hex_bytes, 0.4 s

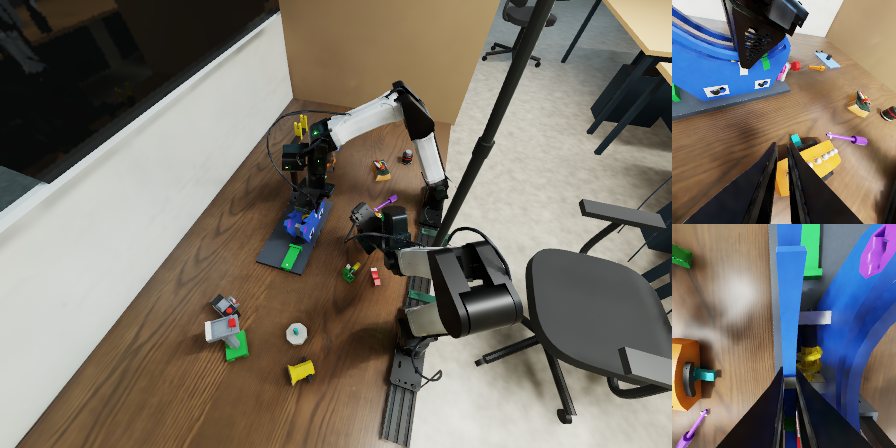R -65 694 602, -8 97 -22, -95 -1 31, 10. L 76 688 533, -42 49 76, 74 -30 60, 12. Camera 782, 0 79 62, 100 0 0

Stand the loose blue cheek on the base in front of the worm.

7EC80D7FB800800800EE5800800800800800800E05
